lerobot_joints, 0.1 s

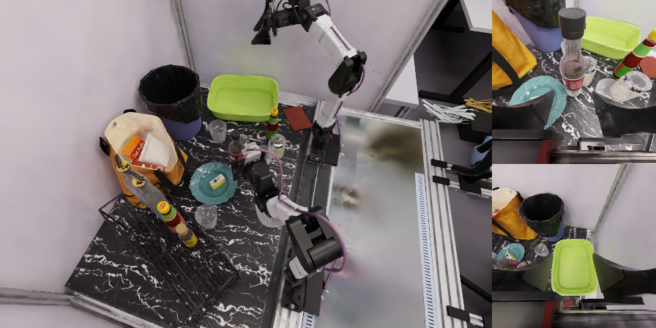R joints -41 89 105 -40 -48 -18, 378 -472 404, 95 18 -26, 18 -98 -1, 86. L joints -49 90 39 39 0 0, 300 -34 148, 64 -74 -21, -75 -66 0, 85. Camera 142 451 972, 15 -49 -86, -96 -28 0
{"right_j1.pos": -40.7, "right_j2.pos": 88.7, "right_j3.pos": 104.8, "right_j4.pos": -40.4, "right_j5.pos": -48.4, "right_j6.pos": -17.8, "right_grip.pos": 100, "left_j1.pos": -48.9, "left_j2.pos": 90.4, "left_j3.pos": 39.4, "left_j4.pos": 38.7, "left_j5.pos": -0.1, "left_j6.pos": -0.3, "left_grip.pos": 98}

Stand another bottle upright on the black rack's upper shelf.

{"right_j1.pos": -40.7, "right_j2.pos": 88.7, "right_j3.pos": 104.8, "right_j4.pos": -40.4, "right_j5.pos": -48.4, "right_j6.pos": -17.8, "right_grip.pos": 100, "left_j1.pos": -48.5, "left_j2.pos": 97.3, "left_j3.pos": 46.4, "left_j4.pos": 39.3, "left_j5.pos": 0.3, "left_j6.pos": -0.2, "left_grip.pos": 100}
